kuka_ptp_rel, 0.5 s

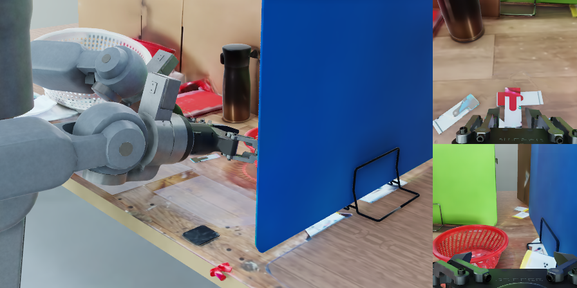R joints -98 80 34 127 9 -13 -5, 417 -215 136, 95 14 -27, 14 -99 -1, 103. L joints 38 -64 31 -105 -74 17 -80, 492 92 11, 69 16 -70, 17 -98 -6, 34. Camera -112 -908 483, 50 78 -38, 84 -54 -1

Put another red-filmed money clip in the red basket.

L: PTP_REL {A1 1.86, A2 -1.02, A3 -2.45, A4 -0.39, A5 1.72, A6 1.91, A7 0.32}
L: GRIP(15.6)
